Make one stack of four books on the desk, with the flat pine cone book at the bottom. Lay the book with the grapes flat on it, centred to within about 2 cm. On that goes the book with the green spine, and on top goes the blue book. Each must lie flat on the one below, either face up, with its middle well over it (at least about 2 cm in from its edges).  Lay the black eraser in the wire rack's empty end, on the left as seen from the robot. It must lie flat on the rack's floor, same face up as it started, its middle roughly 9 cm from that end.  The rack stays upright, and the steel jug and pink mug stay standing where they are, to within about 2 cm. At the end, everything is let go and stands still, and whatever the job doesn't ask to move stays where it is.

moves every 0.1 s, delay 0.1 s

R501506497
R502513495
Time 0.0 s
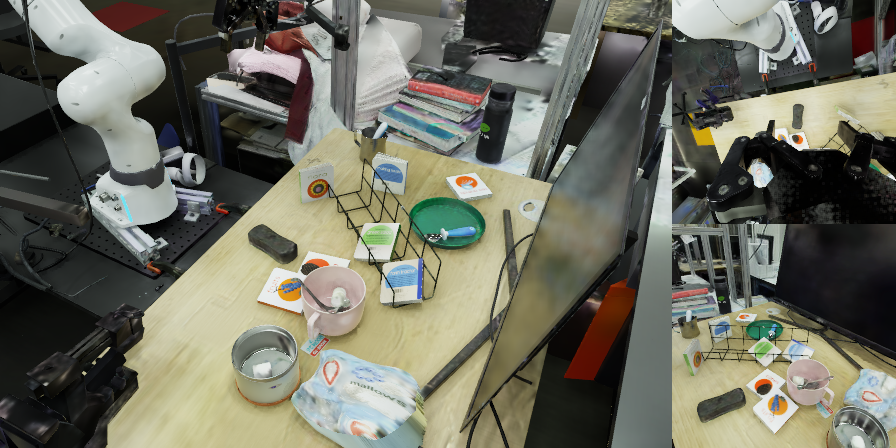C541 R449607503476596484560528575089e348550530

R505531487502500499500
R509546480503500499500
R512565471507501499495
R513577465509501498495
R514585462512501498490
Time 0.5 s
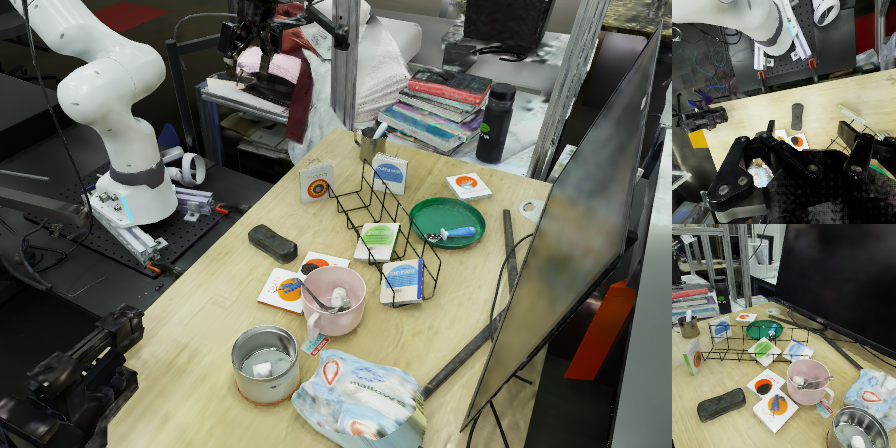C541 R452620498476596487561525575086e351548528

R514588461513501498495
R515588462513501498491
R516587463513501498495
R518586463514501498495
R519586463514502498500
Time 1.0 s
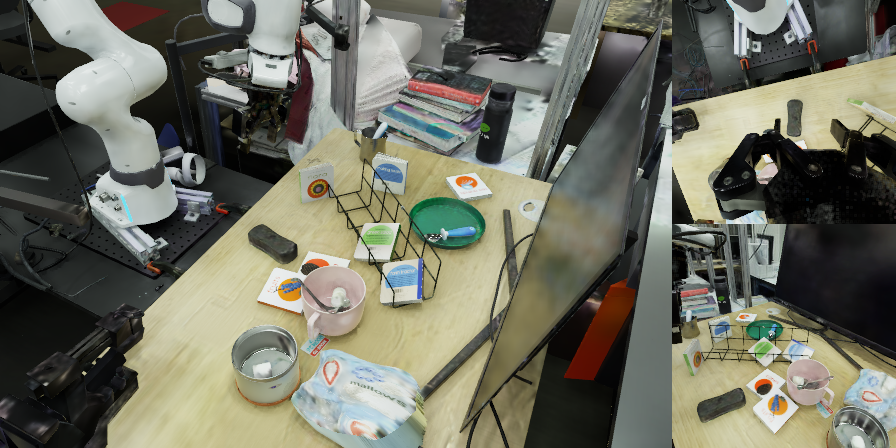C541 R456652483478598499563514576073e365543521

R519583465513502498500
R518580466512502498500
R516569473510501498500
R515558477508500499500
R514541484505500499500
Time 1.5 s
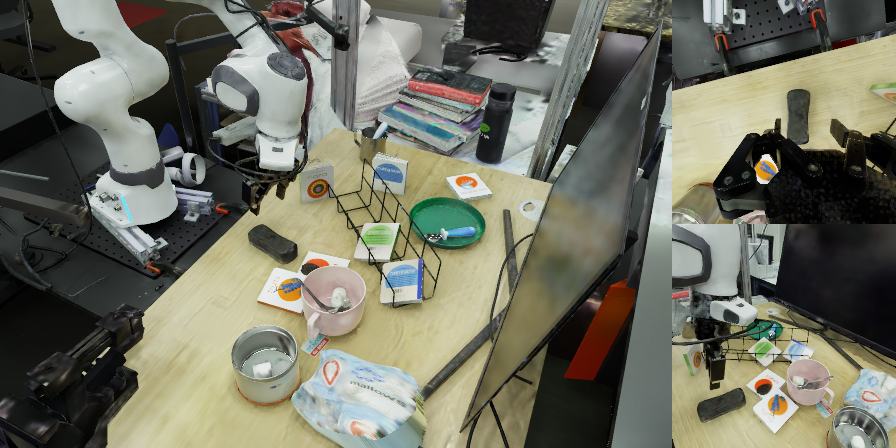C541 R459681471480597512565504576073e390540505

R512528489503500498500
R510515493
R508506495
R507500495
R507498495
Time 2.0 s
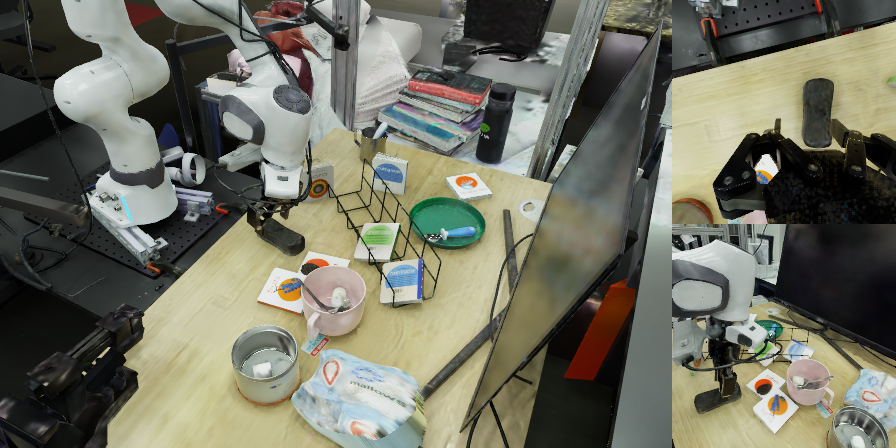C541 R461691469480597515565502576073e400542497

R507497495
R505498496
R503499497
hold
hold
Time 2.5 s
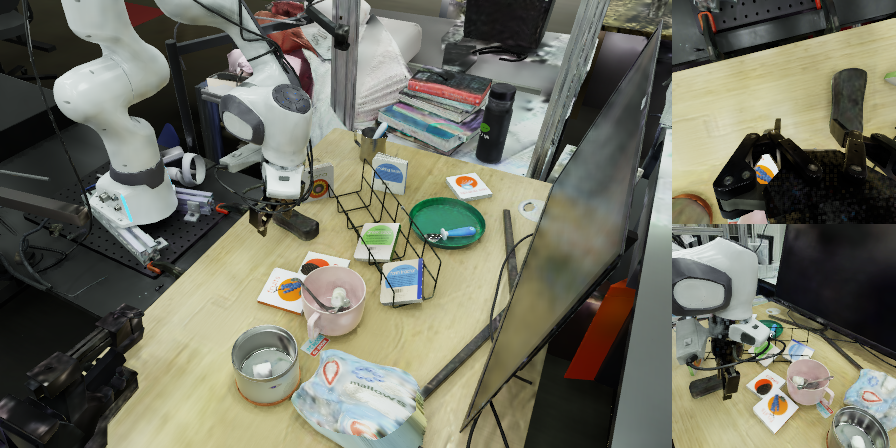C541 R463690468482597516565500576073e400542497

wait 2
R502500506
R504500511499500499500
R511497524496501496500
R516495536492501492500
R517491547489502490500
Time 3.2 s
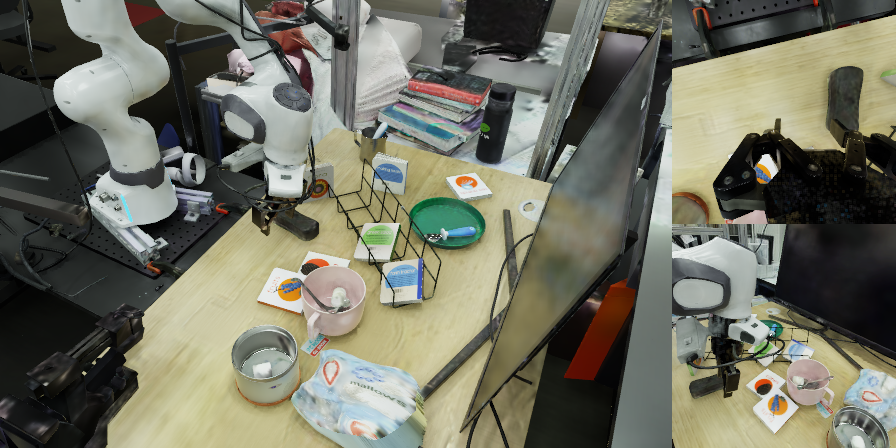C541 R465691470484598515564499576073e400542498

R514486553487504488500
R509484548488504489500
R505485540490504490500
R499491526493504493500
R496498515495504496500
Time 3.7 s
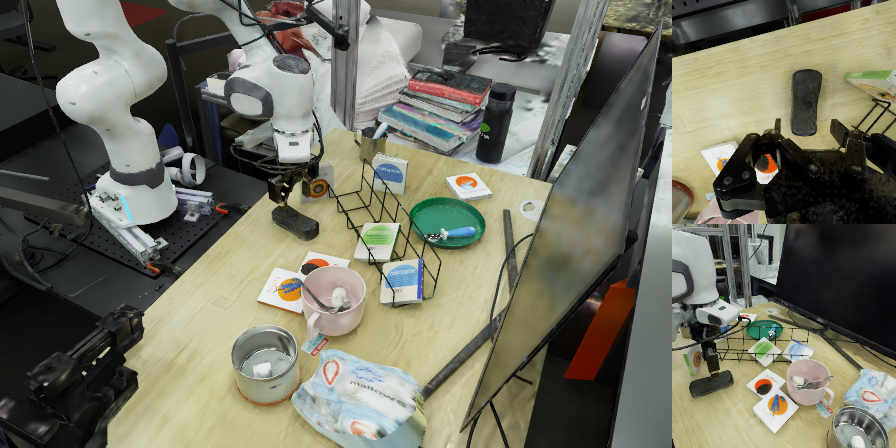C541 R474689487497600504565499576073e396541505

R494500507496504498500
R494500504497503499500
R494499503497502499500
R494499502498502500500
R494499502
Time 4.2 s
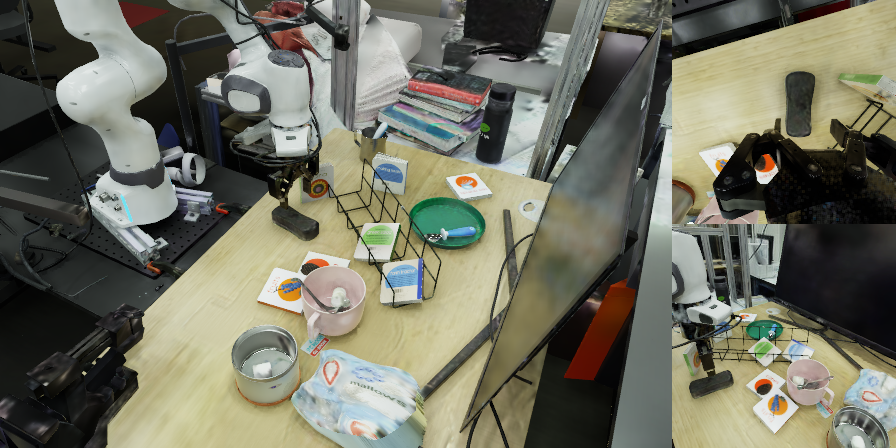C541 R474689489500600502566499575073e394540507

R494499503
R494499502
R496498502
R497497500
R499497500
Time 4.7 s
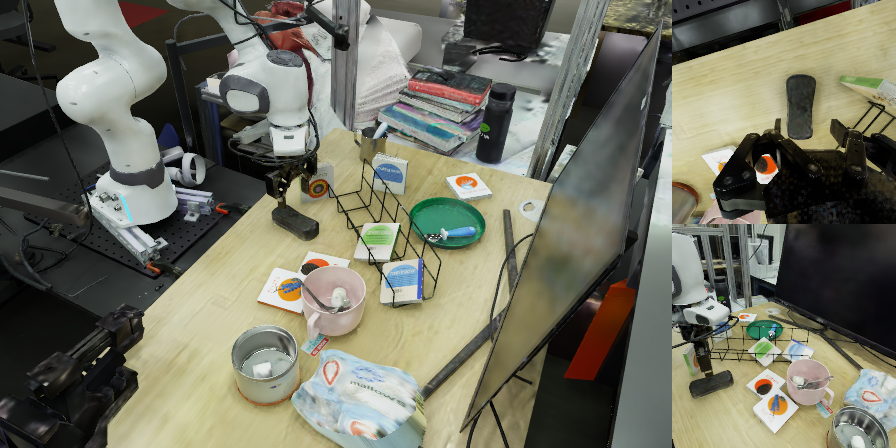C541 R473689489499600501567500574073e394540507

hold
hold
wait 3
R500506500
R500512500
R501523500500499500500
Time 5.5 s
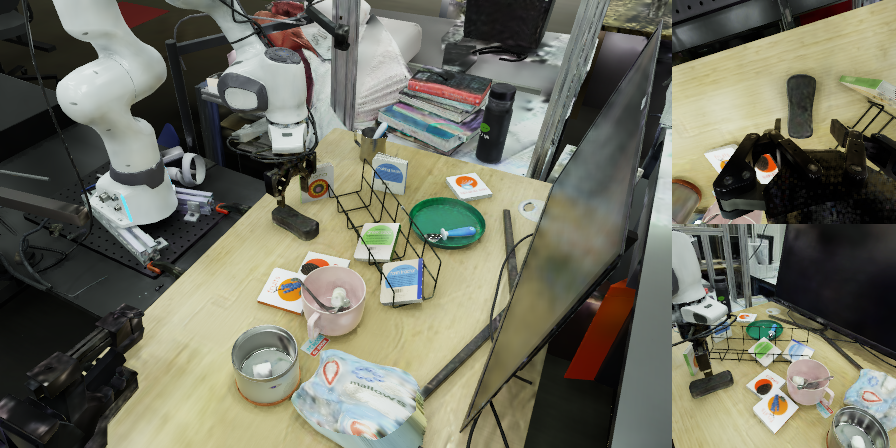C541 R472688489500600500567500574073e393540508

R502534500
R503541500
R503543500
R504537499502500501489
R505530497502501501489
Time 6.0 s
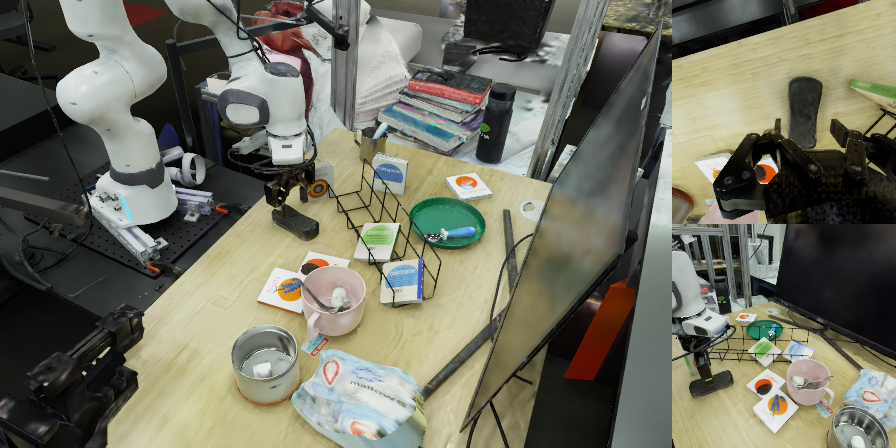C541 R471697490500600498566501575071e401542504

R506519496502501500492
R508512495
R506507496501501500460
R504505496501501500460
R504504495501501500460
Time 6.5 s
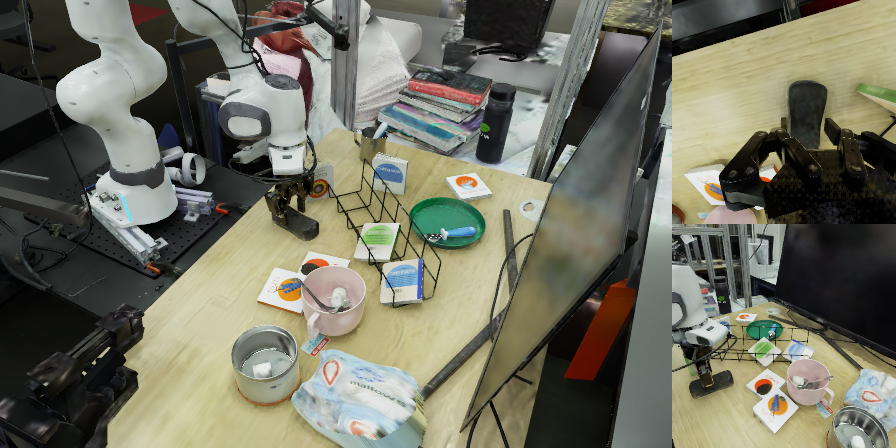C541 R471702491500600499566501575053e407544500

R504504495501501500460
R504504495501501500460
R504504495501501500460
R504504495501501500460
R503504496
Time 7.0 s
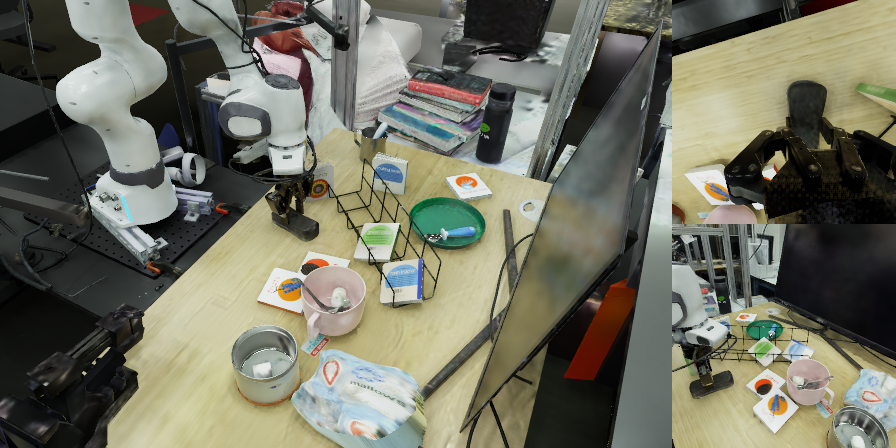C541 R471702490500600499566501575045e407544500

R503505497
R502505499
R501504499
R501504500
R500504500
R500498500
R500491500
R504472501
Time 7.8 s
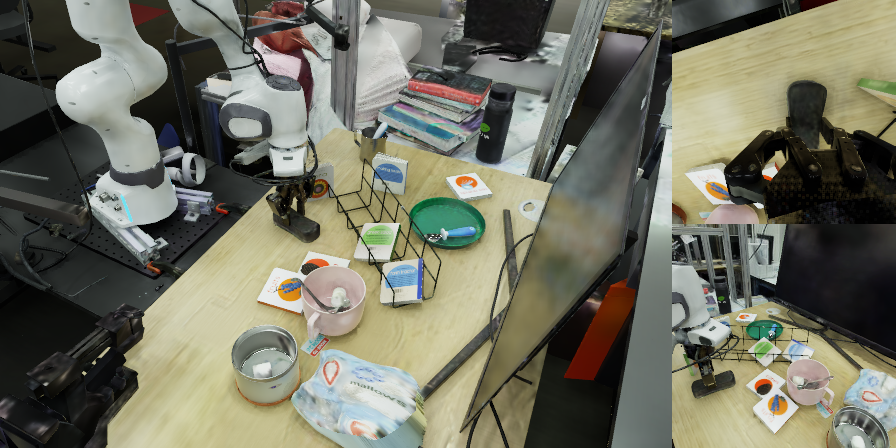C541 R472702489500600499567500574045e406544500

R506453503
R511435505500499500490
R514423508500501498464
R519417512503507493472
R500500500500500500480
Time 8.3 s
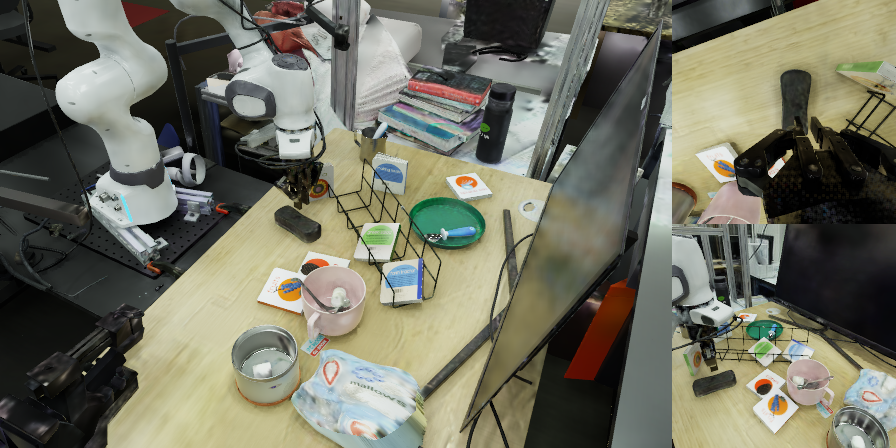C541 R478688488503600501570498571017e398541505

R500500500500500500487
R493516500500498503500
R497511502
R500504503
R501499503
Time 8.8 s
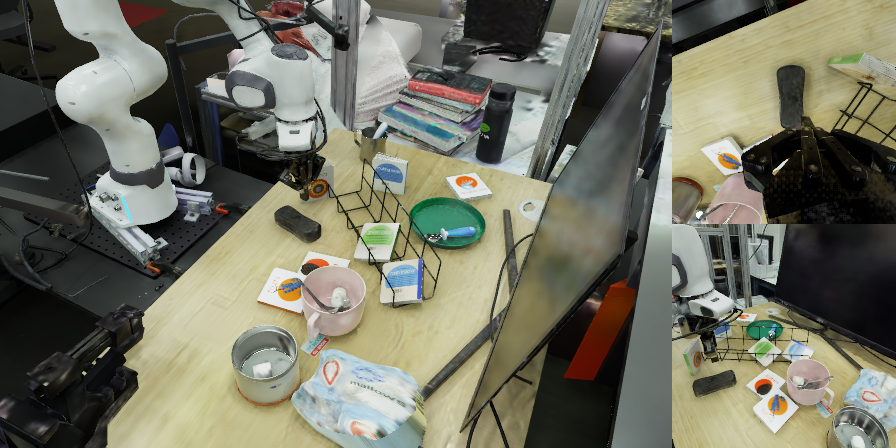C541 R479685488504600501572497569000e394540507

R502497503
R502497503
R501498503
R500498502
hold
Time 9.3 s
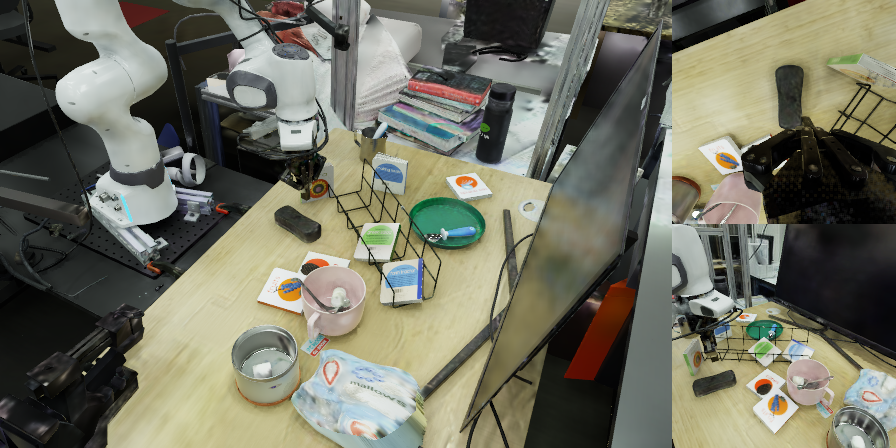C541 R480685488504600501571497570000e394540507

R499498499
R499499499
R498499499
R498499500
R499499500
R499499500
R496501500500500501540
R494503500500500501540
R490506500500499502540
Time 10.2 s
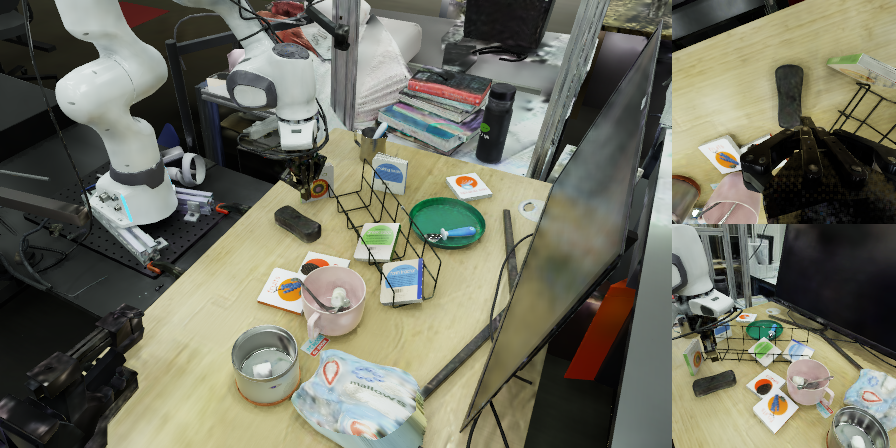C541 R480685488504600501571497570008e394540507

R486510500500498503540
R484512500500497503540
R484513500500497503540
R487511500500497503531
R491510500500497502522
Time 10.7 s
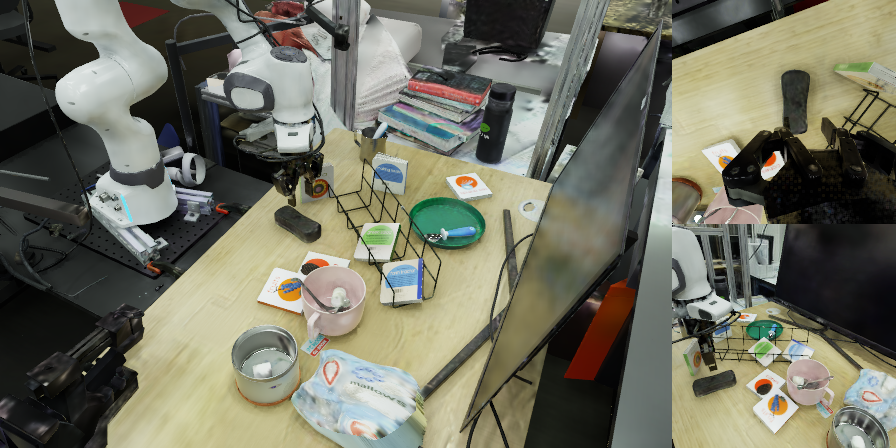C541 R476687488501600500570499571055e394540507

R494508500500498501513
R496507501
R497506501
R498506501
R498506501
R498505500
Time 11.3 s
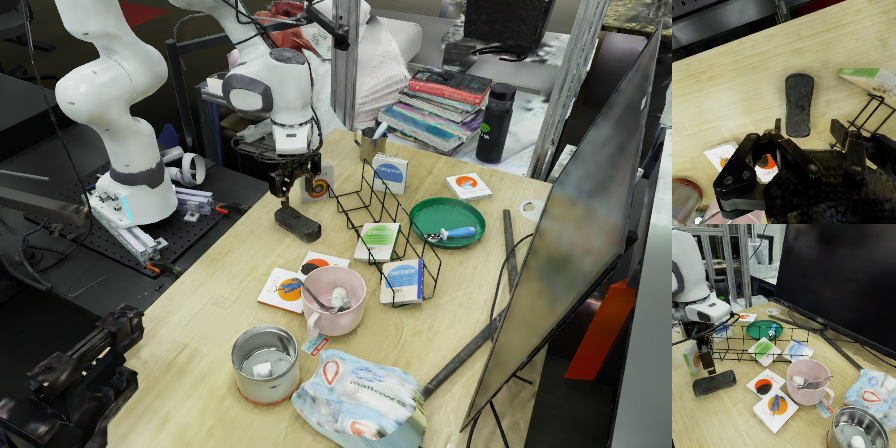C541 R475688488500600500569500572072e394540507

R500504500
R501503500
hold
hold
hold
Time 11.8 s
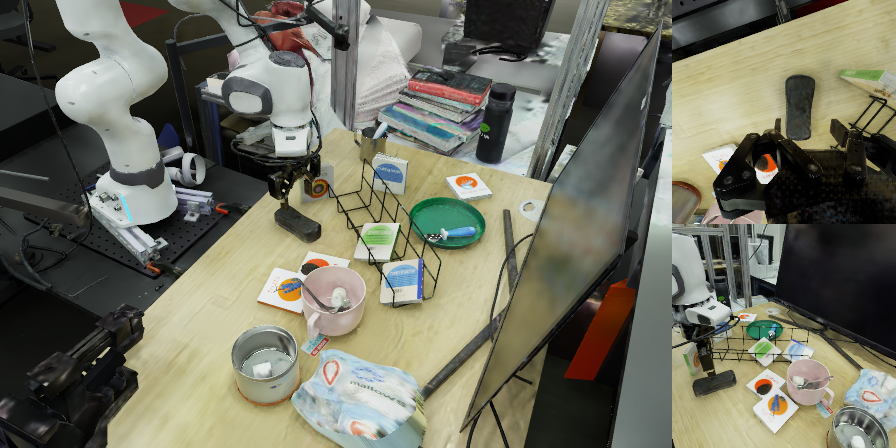C541 R474690489500600500569500572072e396541506

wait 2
R500504499
R501510498
R502522498500499500500
R502533498
R502539500
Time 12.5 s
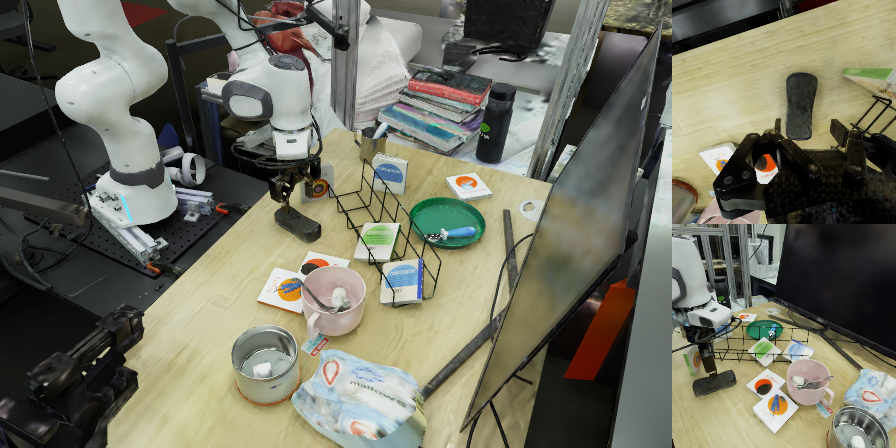C541 R475692488501600499567500574072e398541505

R502541501
R502533502502503501489
R504525501501503501489
R506515500501503501492
R506507499500503501500
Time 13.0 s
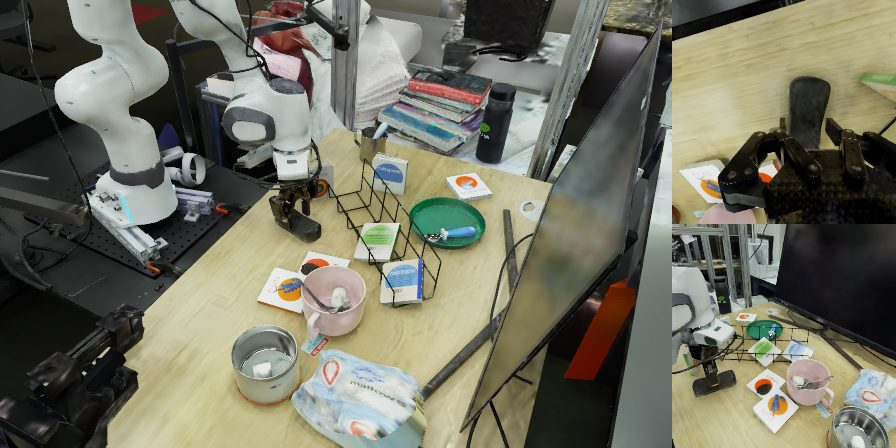C541 R474704488500600500565500576061e409545497

R504503500500504500460
R502500500500504500460
R501500500499503500460
R501500500499503500460
R501500500500503500460
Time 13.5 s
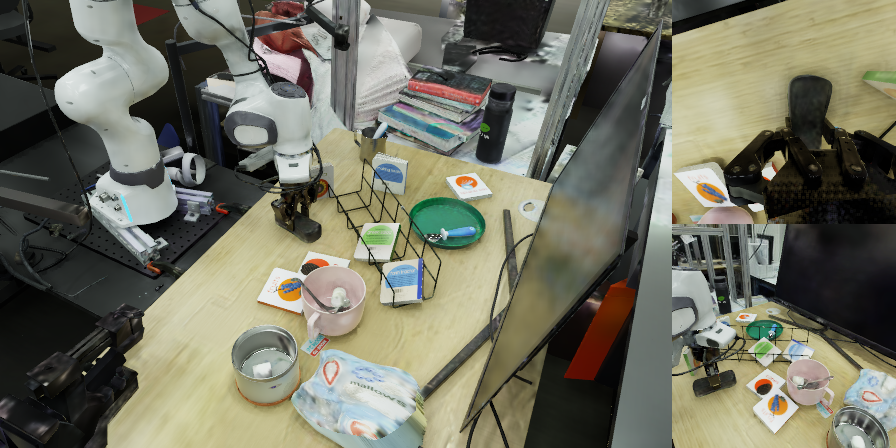C541 R474705488500600500565500576046e411546496

R501500500500504500460
R501500500500504500460
R500493500500503500490
R500486501
R501467501
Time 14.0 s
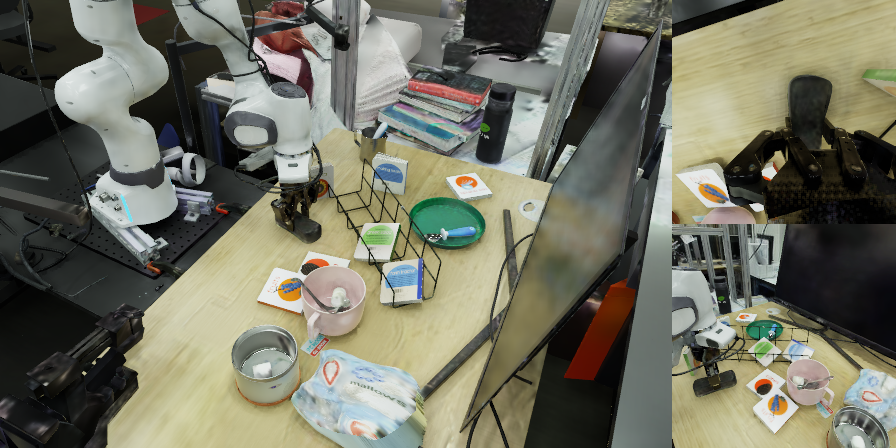C541 R475705488500600500567499574046e410545496

R500449501
R500436501500501500490
R501429501500503498490
R513430506502509493490
R524433513505515488490
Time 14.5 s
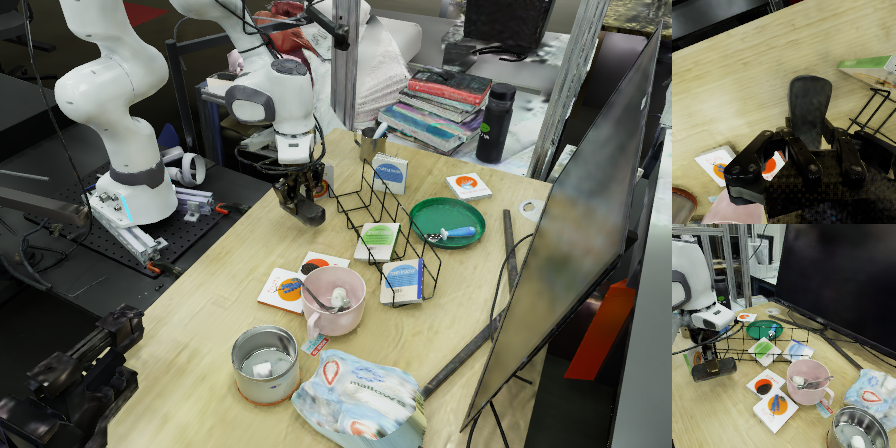C541 R478690487504600501572497569046e399541504

R541450522508520485490
R554466527511523484490
R557490527512523485490
R558509526513523486490
R549526522512518490490
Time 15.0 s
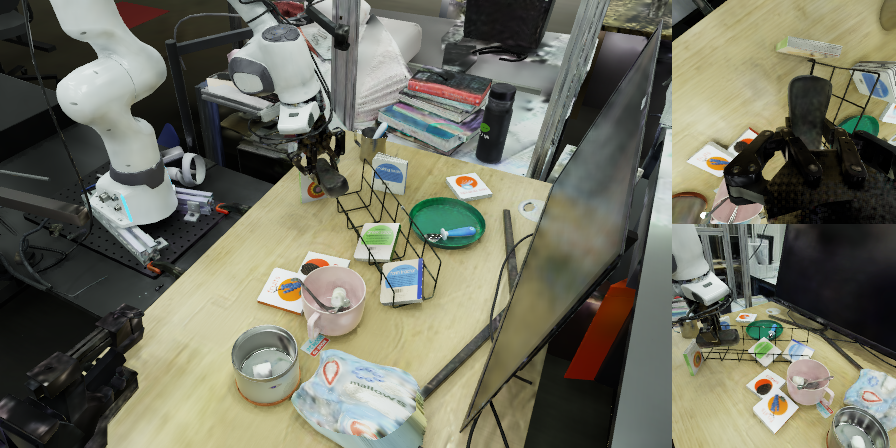C541 R494674494526596506585474547046e391540510

R542535518510515493490
R531533513507508496490
R524527509504503498490
R517517506
R512507505
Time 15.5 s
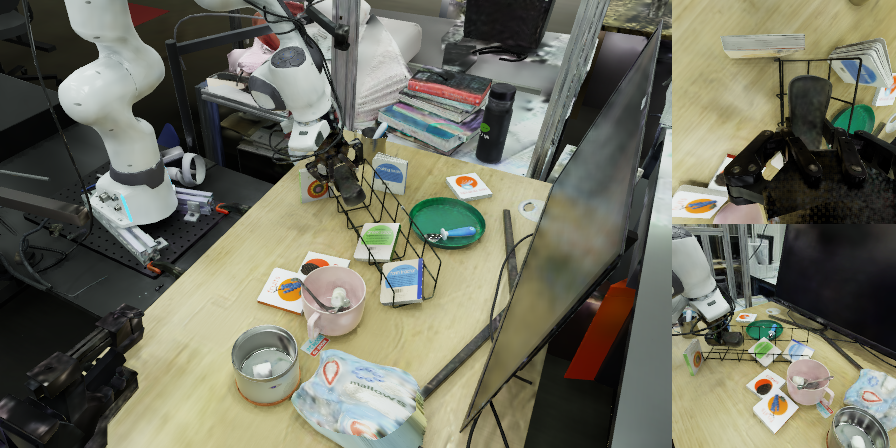C541 R505684498534594510589465529046e406543505

R509501505
R507498505
R505498505
R504498505
R504499504
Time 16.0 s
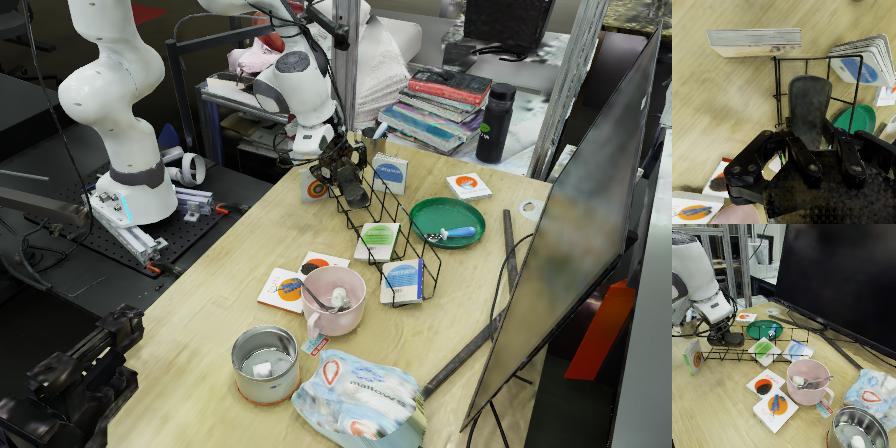C541 R507685498534593511589464529046e409544503

R503500503
hold
hold
hold
hold
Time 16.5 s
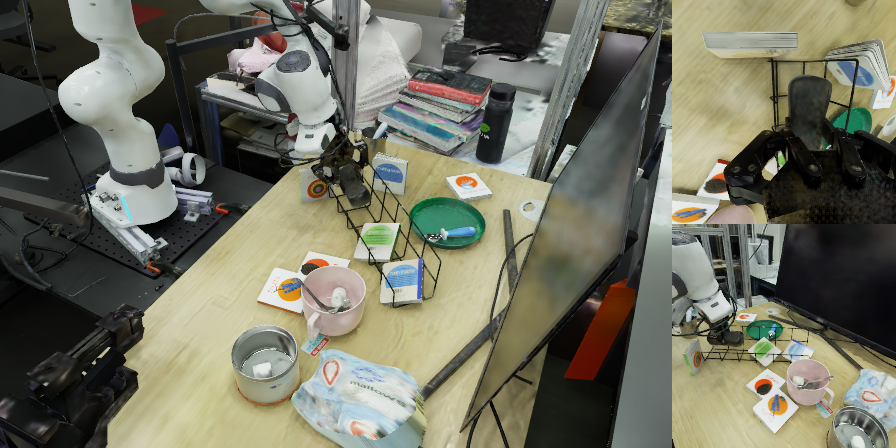C541 R508685499535593511588463530046e410545503

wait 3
R501503499
R503506499
R507515499500501500490
R511523499
R513528500
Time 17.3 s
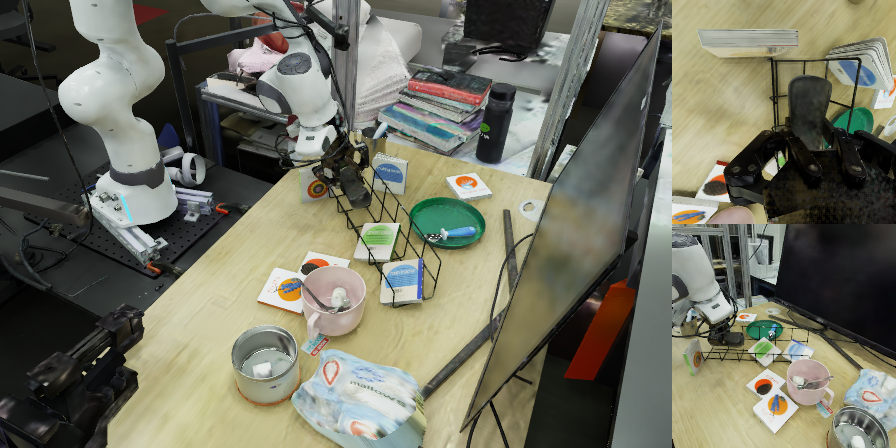C541 R509687499535593511588463530046e412546502

R513530501
R513529501
R513527501
R511521501
R509516501
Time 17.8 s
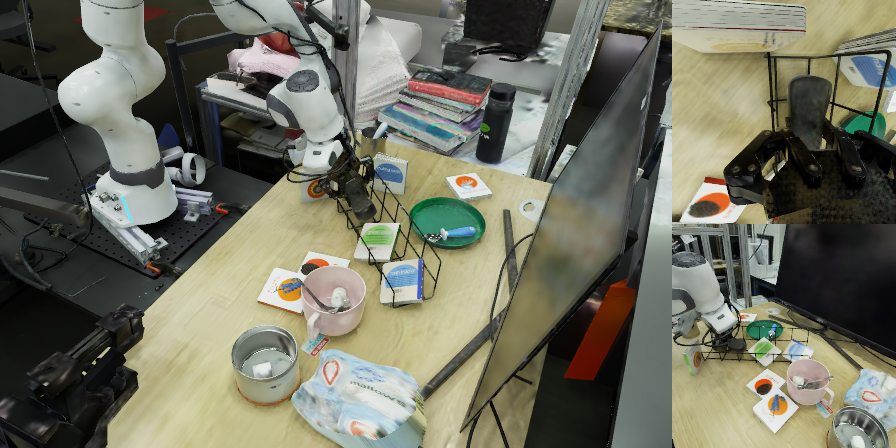C541 R512696500534593511588464529046e422551498

R506509501
R502504500
R501500500500501499514
R500499500500501499506
R500499500500500499506
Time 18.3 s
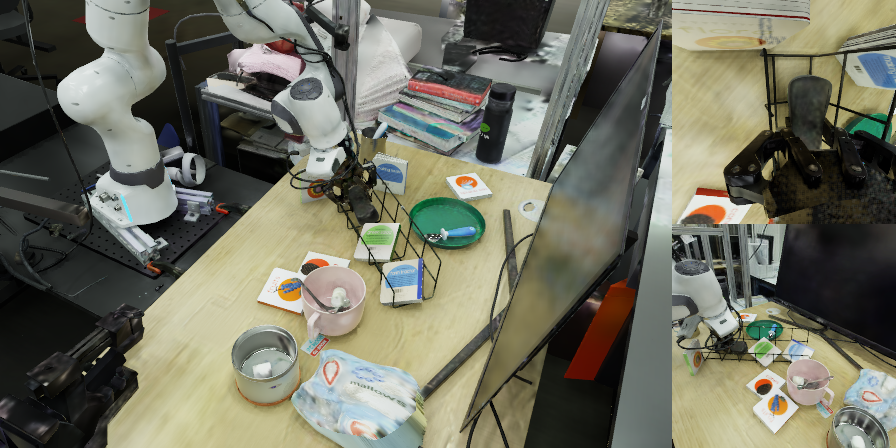C541 R513700500535593511589463529049e426554496

hold
hold
hold
hold
hold
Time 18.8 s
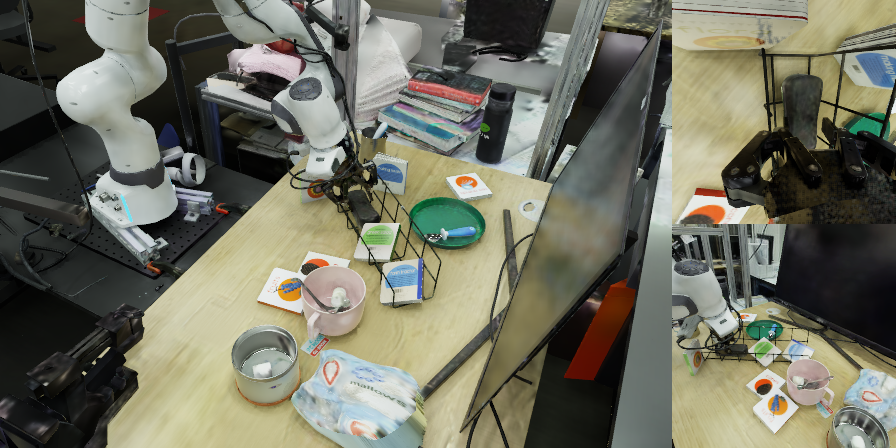C541 R514700500535593511588463529052e426554495

hold
R496493499
R493486498
R488472497
R482459497
R475454494501501501500
R469453491502503502500
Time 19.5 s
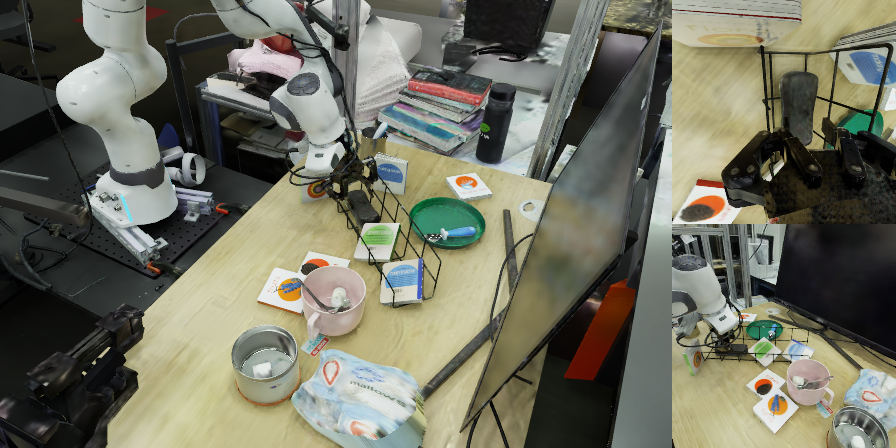C541 R513695499537592511587462530052e422551496

R460463480504511504500
R453474469507518506500
R446484456510530509509
R443490448513539511509
R441492444515546512516
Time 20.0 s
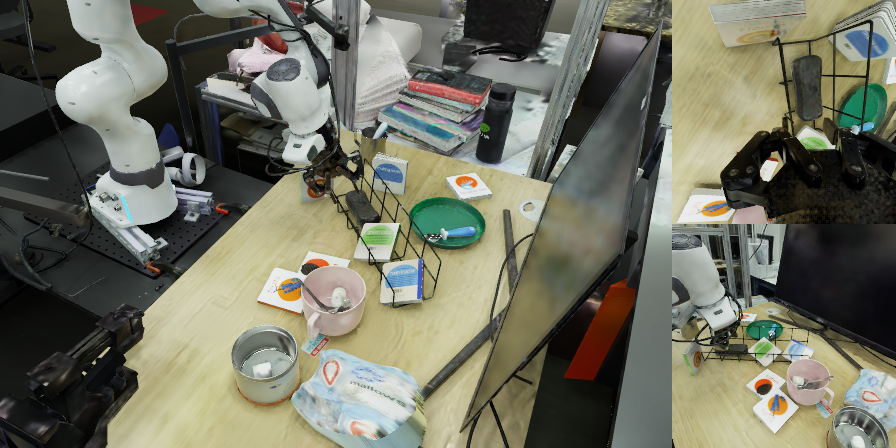C541 R502686488535593509593464511058e408544502

R440493443516549512509
R440493444515551511517
R440492445514552511509
R441493446514553511516
R441494447513553511508
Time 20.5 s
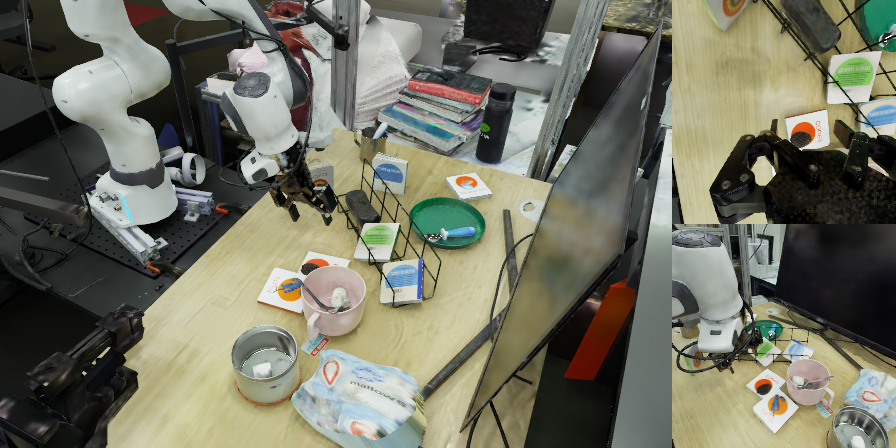C541 R484686463528596505584478450081e399542500

R443497447512553510507
R444501449512552509500
R449509456510548508500
R455516462509543508500
R466528475508532507500
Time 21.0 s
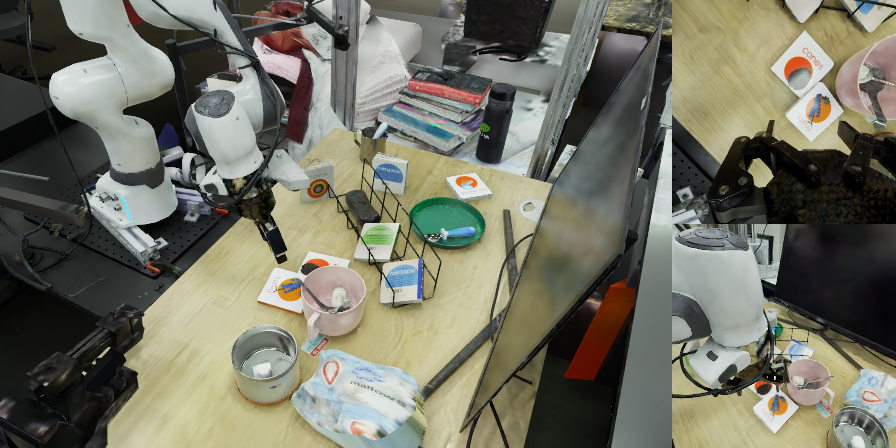C541 R465687441522598501538492408089e396541497

R475537483507524505500
R487535490504515504500
R495530494503510502500
R501519496502507501500
R503510497502505501500
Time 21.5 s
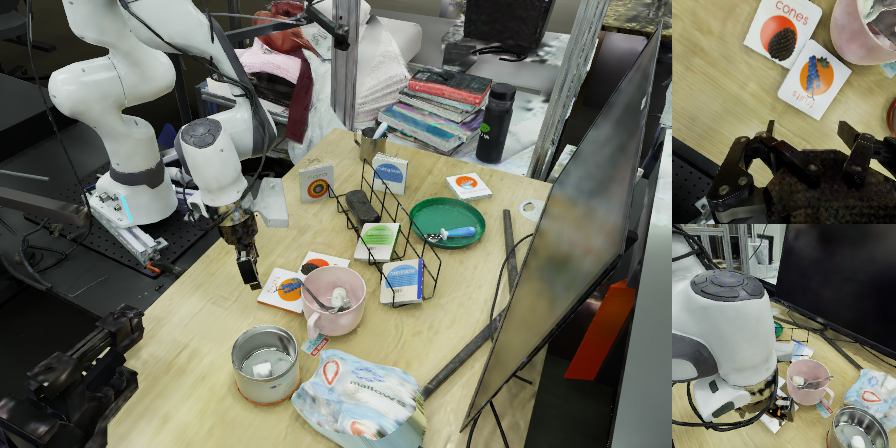C541 R456697435517599502516499401089e400544488

R504503498501503500500
R503500499501503500500
R502499499
hold
hold
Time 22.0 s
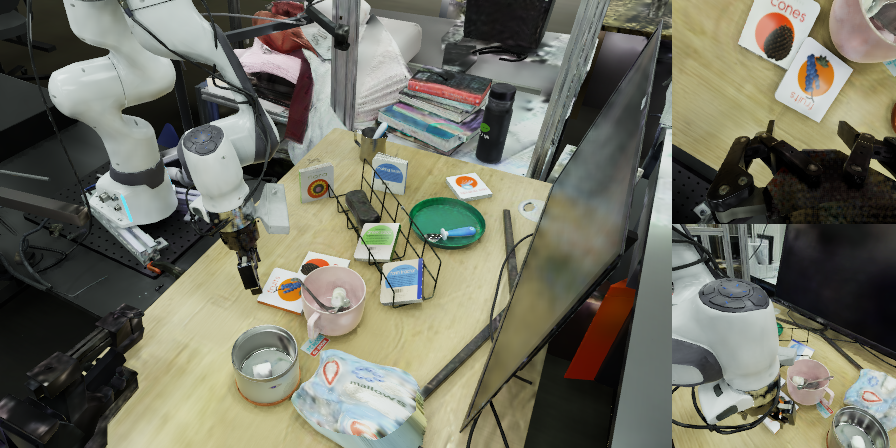C541 R457699434517599502515499401089e402545485

hold
hold
hold
hold
R500500502
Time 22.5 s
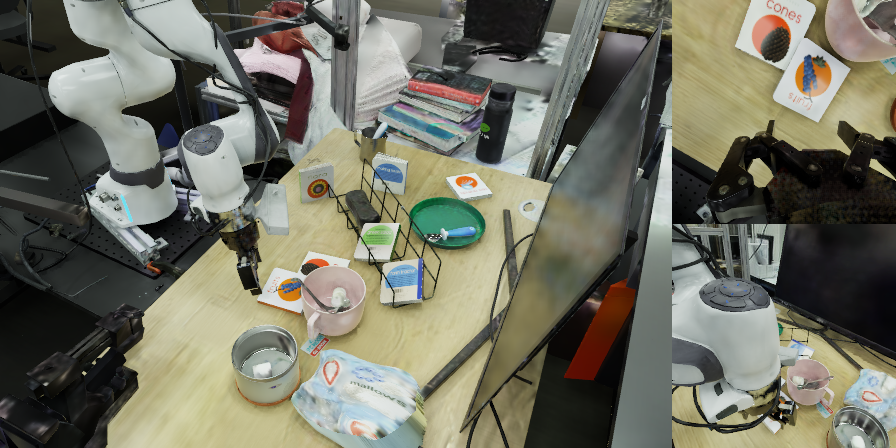C541 R457699434517598502512499401089e402545485

hold
hold
hold
hold
R501502500501499499500
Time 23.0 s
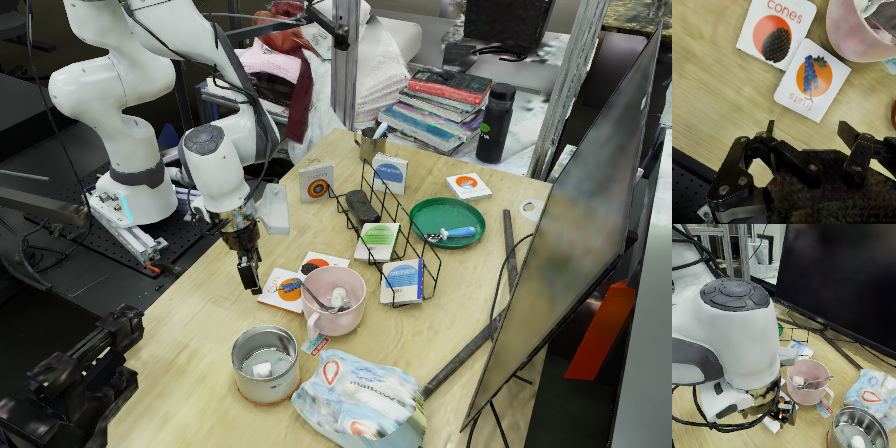C541 R457699434517599502512500401089e403545485

R503504499501498497500
R504505498501498496500
R505507498501497496500
R505509497500496496500
R504510496500496496500
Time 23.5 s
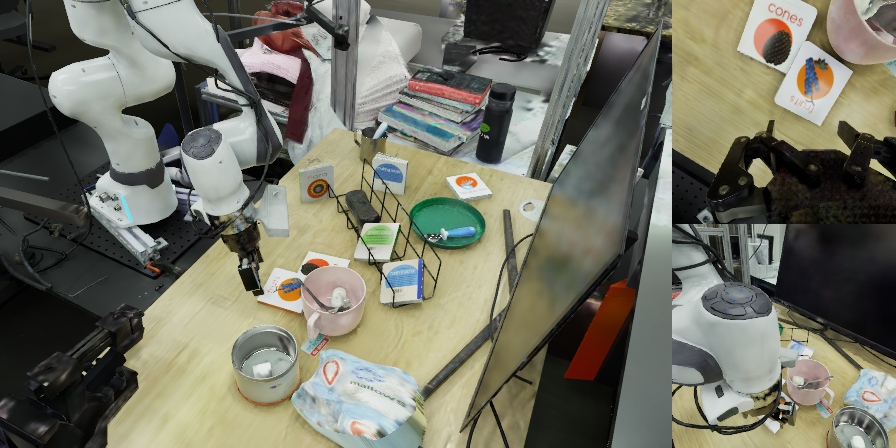C541 R458700435519598504513501401089e403545484

R503509496499497496500
R502510495499497497500
R501510494498498498500
R500511494497498498500
R500511494497498498500
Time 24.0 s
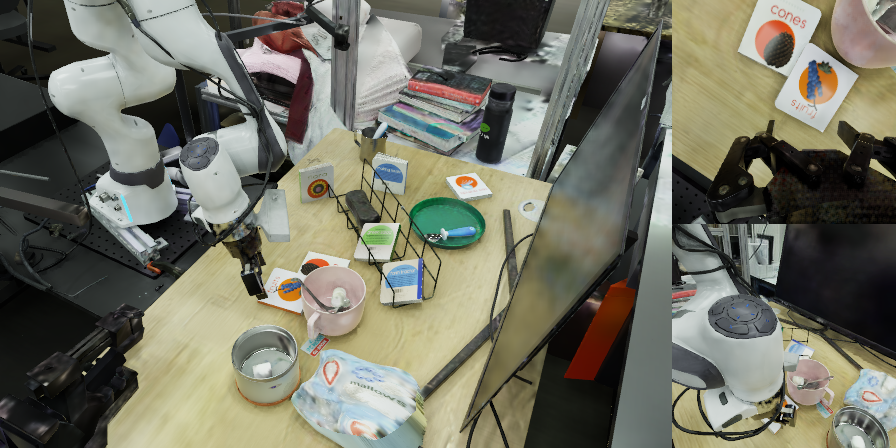C541 R460703435522597506514503401089e405547481

R499512494497498499500
R499511494497498499500
R498511494497499499500
R498512494497499499500
R498511494497499499500
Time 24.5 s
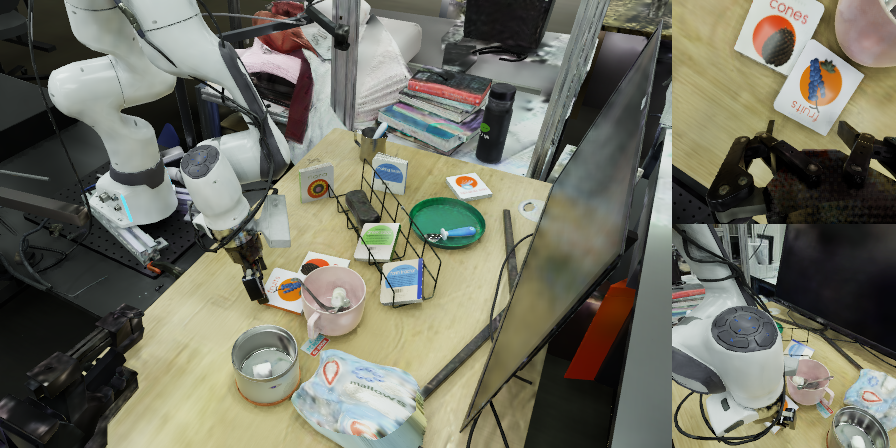C541 R460706435523597507515503401089e407549477

R498511494497498499500
R498510494496498499500
R498510494496499500500
R498509494497499500500
R498509495497499500500
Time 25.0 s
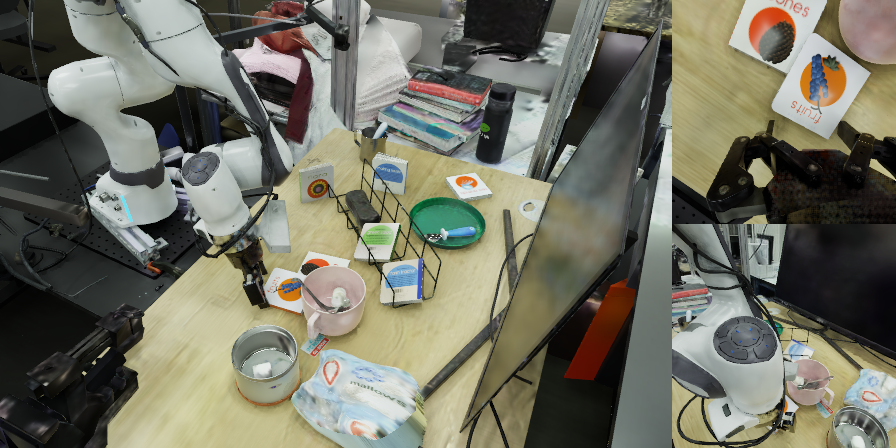C541 R460710435523597507515503401089e409551474

R498509495497499499500
R498509495496498499500
R497511495497498500500
R500500500500500500500
R500500500
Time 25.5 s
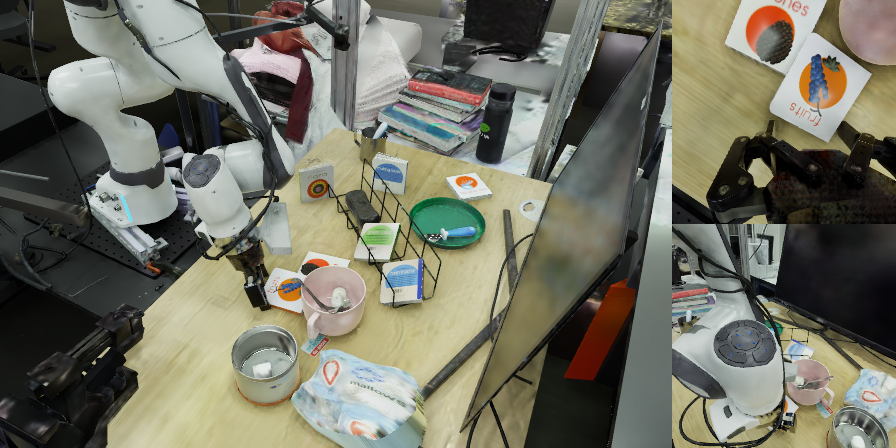C541 R461711435524597506515502401089e409552473

hold
hold
R500500500499499500500
R502500499498499500500
R505500502
R507500505497498500500
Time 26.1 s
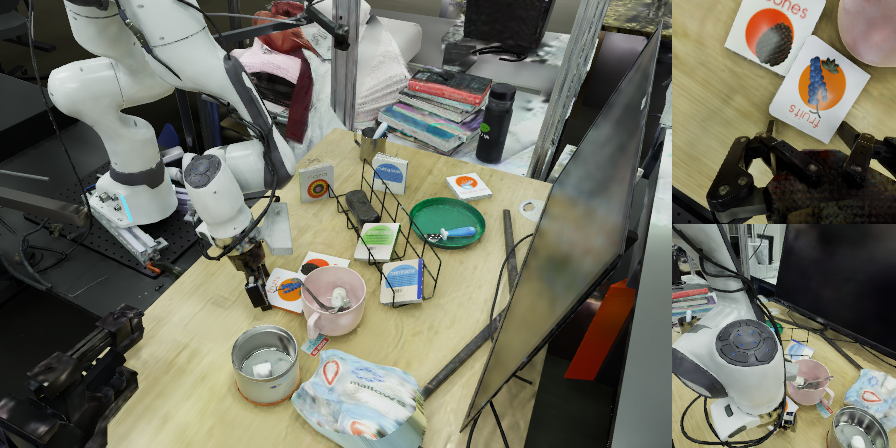C541 R461711435524597506515503401089e410552473

R507500509497499501500
R507501511497499501500
R507501513497500501500
R505501513497500500500
R503500511497501500500
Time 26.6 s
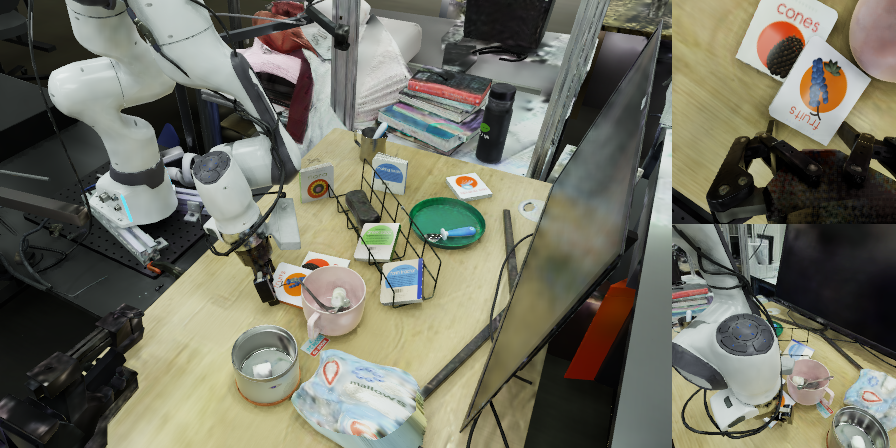C541 R465711438524597507517503401089e411552474

R500500509497501501500
R496500504497500501500
R495500502497501501500
R494500501497501501500
R494500501497501501500
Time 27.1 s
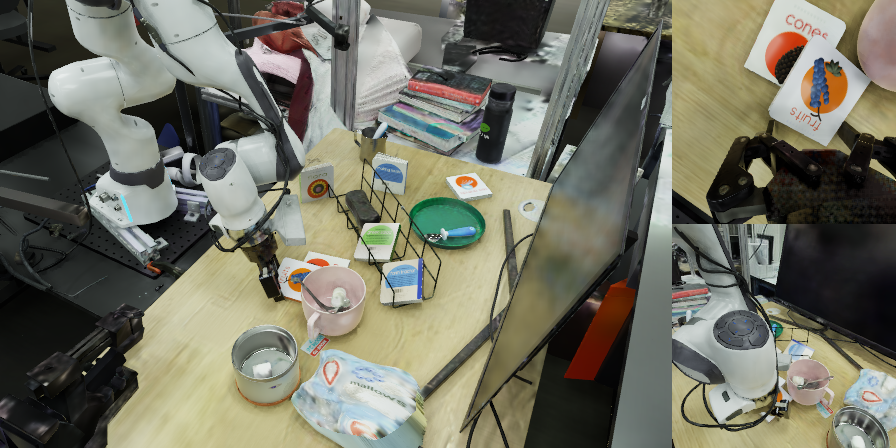C541 R467711441524597507517503402089e412552474

R494500501497501501500
R494500501497501501500
R494500501497501501500
R496500500
R497499500
hold
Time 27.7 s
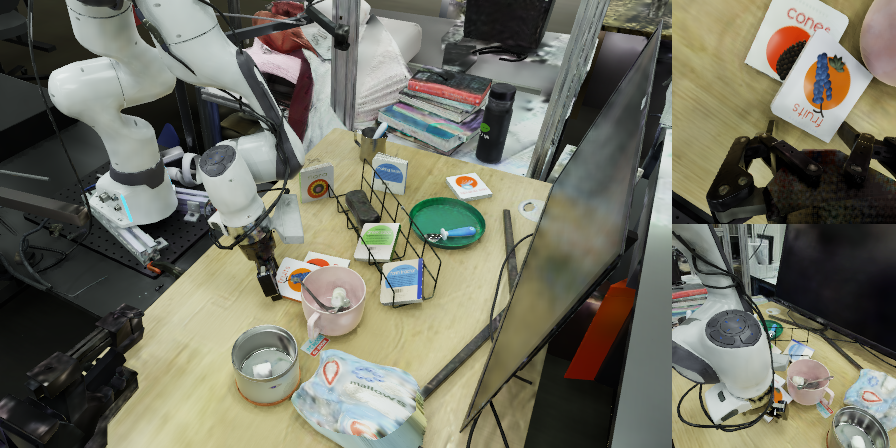C541 R466711441523597504516500401089e412552475

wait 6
R501498501
R503497502
R505495505
R508494507
R510492509
R512491510
R511491510
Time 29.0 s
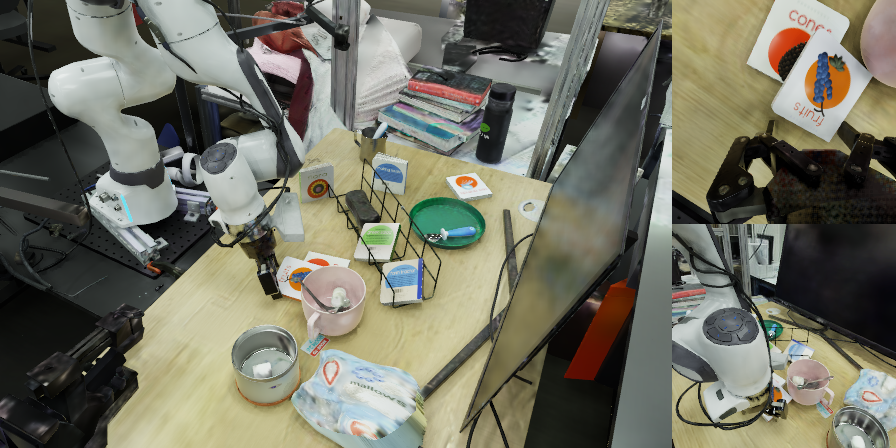C541 R466710442523597504516500401089e412552476

R510492509
R507493507
R505495505
R504496503
R504497502
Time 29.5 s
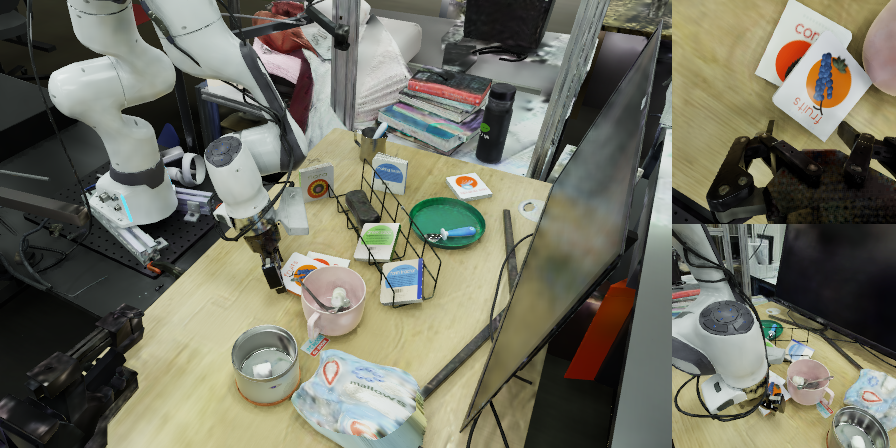C541 R468709444524597503516500401089e412551478

R504497502
R504497502
R503497502
R502498502
R501499502
